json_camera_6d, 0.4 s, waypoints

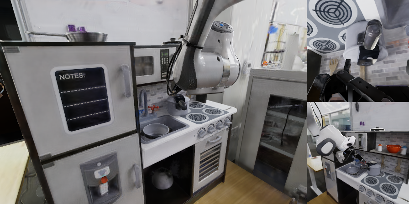R 148 -44 697, -9 46 89, -99 7 -14, 88. Camera 331, -4 -95 -31
{"arm": {"position": [0.148, -0.044, 0.697], "rotation": [0.125, 0.887, -0.444, -0.988, 0.070, -0.139], "gripper": 0.088}}

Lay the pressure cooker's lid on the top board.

{"arm": {"position": [0.149, -0.046, 0.713], "rotation": [0.125, 0.904, -0.408, -0.989, 0.083, -0.119], "gripper": 0.088}}
